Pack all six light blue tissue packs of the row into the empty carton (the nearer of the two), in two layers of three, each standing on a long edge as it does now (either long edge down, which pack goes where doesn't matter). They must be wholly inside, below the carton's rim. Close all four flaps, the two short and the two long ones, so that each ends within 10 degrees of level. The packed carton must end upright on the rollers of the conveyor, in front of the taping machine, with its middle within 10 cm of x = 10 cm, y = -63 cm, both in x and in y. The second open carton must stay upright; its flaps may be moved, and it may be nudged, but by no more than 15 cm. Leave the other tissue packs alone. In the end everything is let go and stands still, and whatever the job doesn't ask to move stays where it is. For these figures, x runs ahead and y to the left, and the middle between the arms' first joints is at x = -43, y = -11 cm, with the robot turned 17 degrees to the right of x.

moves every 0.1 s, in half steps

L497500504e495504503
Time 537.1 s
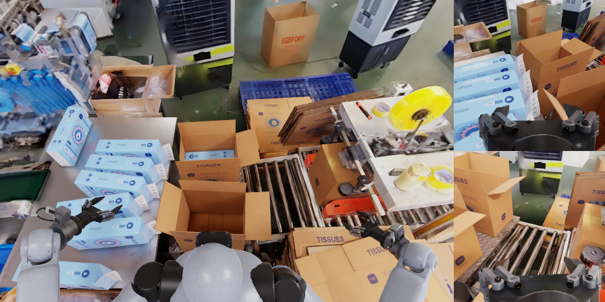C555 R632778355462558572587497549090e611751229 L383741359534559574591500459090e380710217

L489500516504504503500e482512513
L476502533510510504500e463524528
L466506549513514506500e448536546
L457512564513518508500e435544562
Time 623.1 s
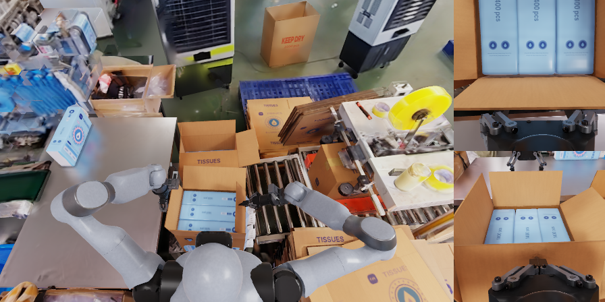C555 R508800376419558507508499600000e623716311 L426803379500600500496500400088e394665323

R438568492e473522565 L629504489e551500549
R459566493e478528549 L624532488e558514566
R486544498498500500540 L596552483
R503524496498500500540 L571556487
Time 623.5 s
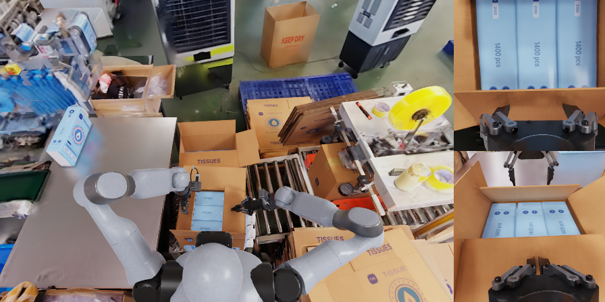C555 R501811375418558505507500600007e619720320 L447807379501600501495501400088e404666333

R533492497500500500540 L544560489e556520554
R558470493500500500540 L534560493e557518548
R578448496502502500540 L523532498
R582442491502502500539 L524502502
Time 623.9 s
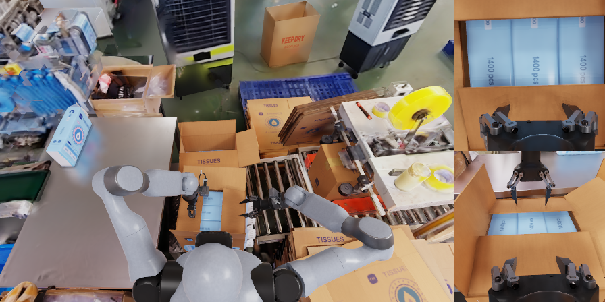C555 R513805373418557505507501600072e625720306 L456817377500600500495500400088e414669341

R579450472502512500524 L544460517
R572456453502522500511 L561436526e549466486
R552470429501528504500 L573420552e559466487
R535478425503532505500 L572418570
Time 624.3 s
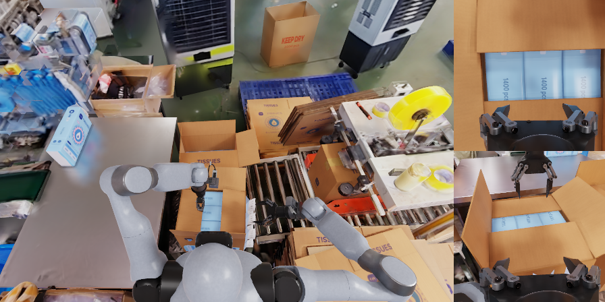C555 R529798364420557520525500597089e629727275 L468804383500600498494498400088e422665341

R525484421501534504500 L556440604
R522480425503534505500 L542460628
R517484442503526505500 L528478638
R509490457502516502500 L524480640e531564560
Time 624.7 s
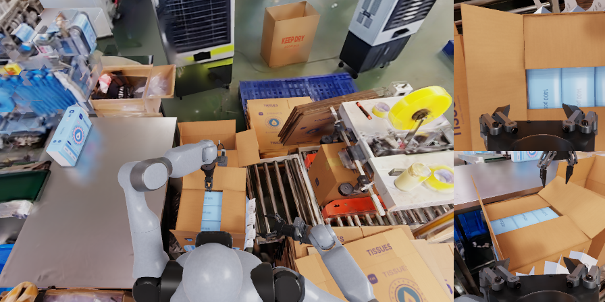C555 R534796351425554538545500589089e621739241 L476796407500600499494499400088e432670346

R503496480500506500500 L520484637e525576561
R499498492 L528484630
L522504601
L512522575e520572540
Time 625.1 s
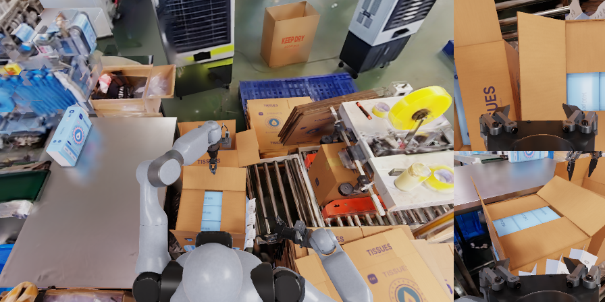C555 R534796349426554539547500588089e618739236 L480794429500600500494500400088e438683356

L500564535e494570536
L507592505
L503586484
L500566476
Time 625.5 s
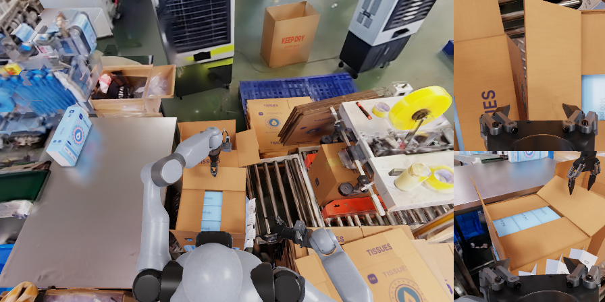C555 R534796349426554539547500588089e618739236 L480809431500600500495500400088e437693361

L497524453e460500500
L496500426e441476486
L502468415
L502452413
